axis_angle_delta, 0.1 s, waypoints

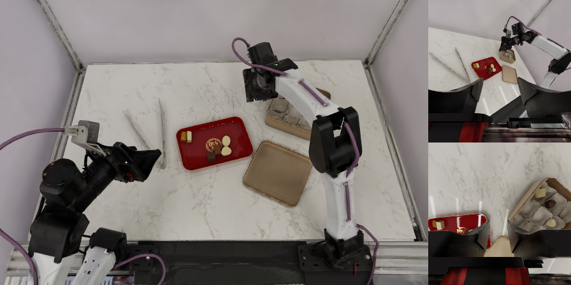R 491 -109 111, 53 10 -84, 17 -98 -1, 42. L 183 194 312, 85 -51 -13, -38 -78 50, 87. Camera -169 7 955, 50 3 -86, 0 -100 -3

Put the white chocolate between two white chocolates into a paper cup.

right position: -3.6 2.6 0.1; rotation: -0.01 0.30 -0.95 7.4
left position: -0.1 0.0 0.0; rotation: -0.84 0.13 -0.53 0.3
